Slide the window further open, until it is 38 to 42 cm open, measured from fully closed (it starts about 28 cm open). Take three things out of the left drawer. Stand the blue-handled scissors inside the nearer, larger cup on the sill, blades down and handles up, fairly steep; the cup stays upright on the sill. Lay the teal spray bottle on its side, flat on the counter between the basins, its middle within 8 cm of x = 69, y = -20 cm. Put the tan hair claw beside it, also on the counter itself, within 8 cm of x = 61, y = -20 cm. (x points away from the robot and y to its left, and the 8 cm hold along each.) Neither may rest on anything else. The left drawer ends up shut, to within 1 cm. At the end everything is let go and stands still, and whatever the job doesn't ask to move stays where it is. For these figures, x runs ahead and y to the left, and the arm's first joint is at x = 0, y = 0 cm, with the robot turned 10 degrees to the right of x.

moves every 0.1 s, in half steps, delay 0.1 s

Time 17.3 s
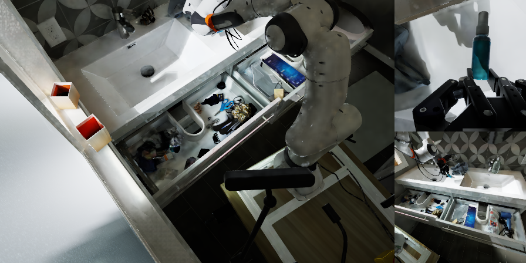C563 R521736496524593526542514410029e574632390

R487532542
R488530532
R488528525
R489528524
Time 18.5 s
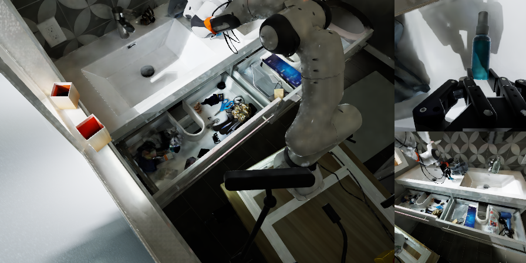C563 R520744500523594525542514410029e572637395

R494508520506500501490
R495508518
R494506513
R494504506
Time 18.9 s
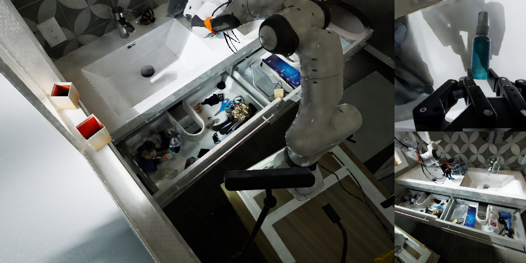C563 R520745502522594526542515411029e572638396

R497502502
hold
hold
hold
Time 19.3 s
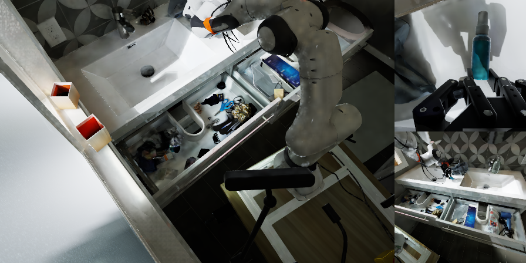C563 R519745503522594527543516411029e571639396

hold
R502502499502500499528
R502502499500500500528
R502502499500500500528
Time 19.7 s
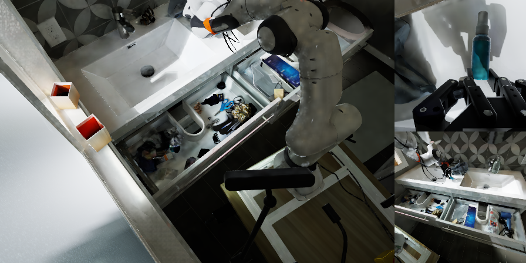C563 R519745503522594527543516411032e571639396

R502500499500500500521
R503498498500502500512
R503498498
R502496496
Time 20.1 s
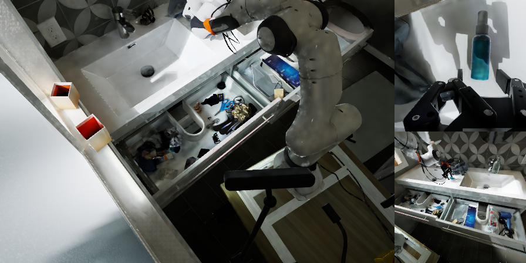C563 R519745503522594527542516411057e571639396

R502496496
R502498496
R502496496
R502496496
R502498496
R502498496
R502466484
R502436470
R512432442500510500531
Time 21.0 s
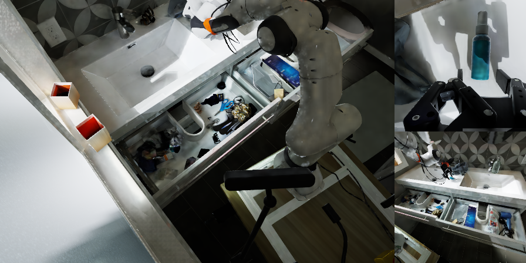C563 R519744503522594528542517411057e571638395

R521440412500518500531
R530456389500526500529
R527474406497520499519
R530486404497524499510
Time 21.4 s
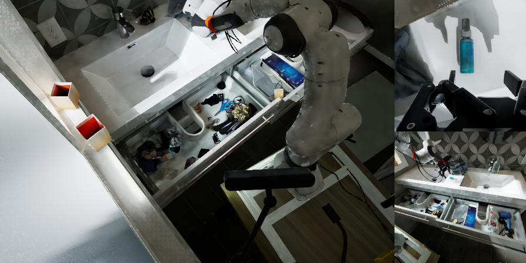C563 R520737495523593528535519408082e573631389

R533492401498528501500
R537496392499532503500
R530496411498526501500
R529494409499528503500
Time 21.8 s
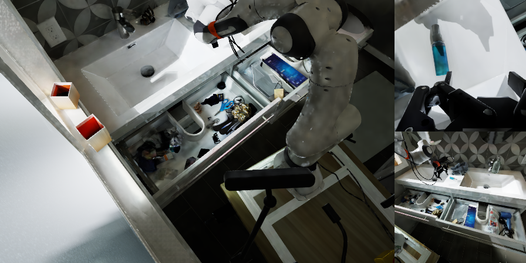C563 R524736483526593526522520405087e575625383

R528496405501534504500
R527498406501534504500
R525502397500540507500
R523504394499544510500
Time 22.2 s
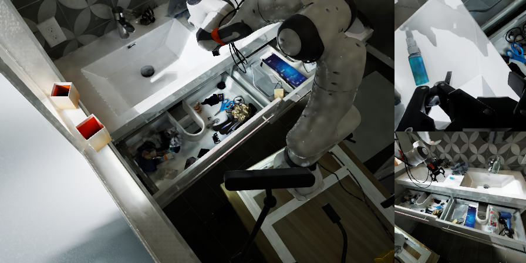C563 R527737472529593523507522403087e578621377

R518500411498538508500
R518504411499540510500
R514508409499546513500
R512514406500552514500
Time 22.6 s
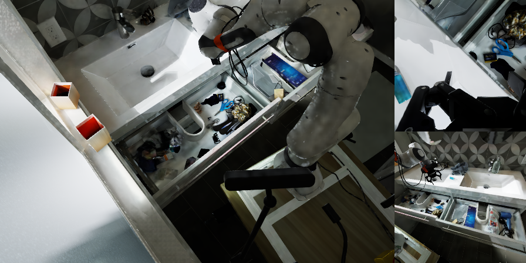C563 R530740460529594518486523404087e580618371

R508518406501554516500
R502522412500554519500
R497524418502554521500
R495528427503554522500
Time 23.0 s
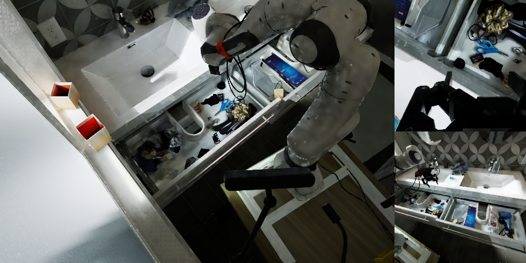C563 R532744448528595512459523411087e581616367

R491528432503554522500
R488530438504554524500
R484530443504554524500
R482532447504554524500
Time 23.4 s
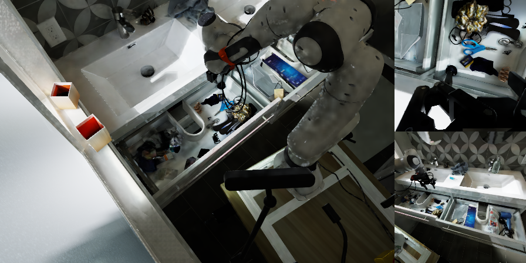C563 R532750439522597507435520427087e582615365

R480532451504554524500
R479534457504554524500
R476534461504554524500
R475536466504554524500
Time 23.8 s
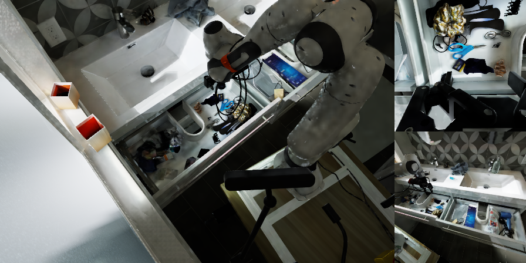C563 R530756432513599505416513447087e583614365

R473540470504554524500
R469544475504554524500
R467548479502554525500
R466552484502554525500
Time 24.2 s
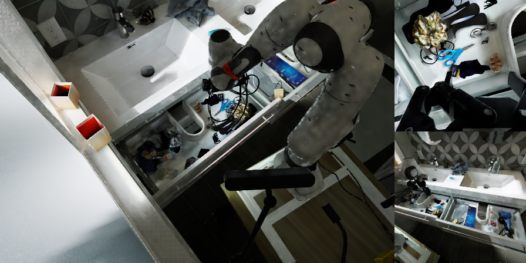C563 R527762427503600505404505472087e582615365

R465554487502552525500
R466556492504552524500
R464558493504552524500
R463560495505554526500
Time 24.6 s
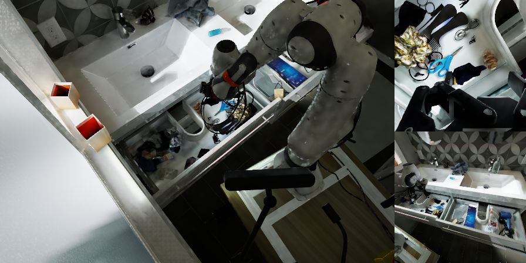C563 R523769424493599508400493498087e578617369

R463562498505554526500
R464560504505550523500
R468554507503544519500
R471548507504538517500
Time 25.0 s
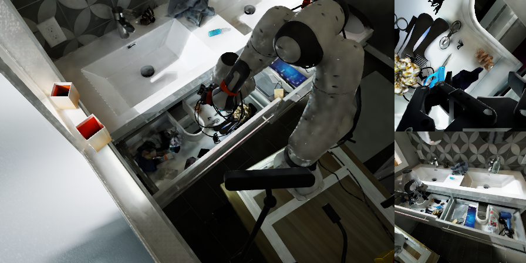C563 R519777423483598514405480523087e573622374

R477532508502526511500
R477528508501522509500
R476522507501520509500
R473522510503518508500
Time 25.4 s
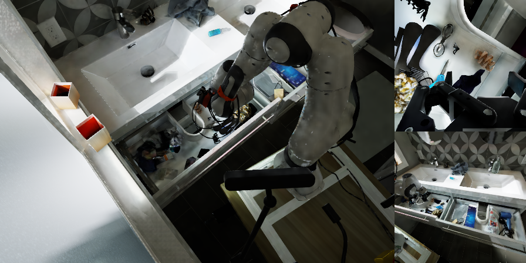C563 R517782423480596518410475536087e568626378

R472524509503518508500
R472526509503518508500
R472526509501518509500
R475524509502514506500
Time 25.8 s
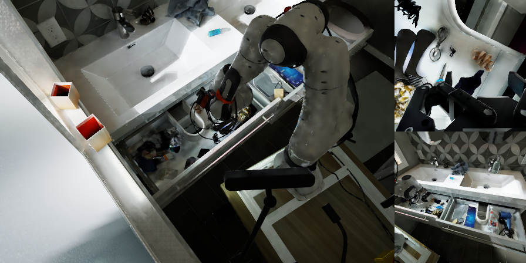C563 R516784423478595520414471543087e566628379

R479518512501510504500
R482512512501506504500
R482508509
R484506508
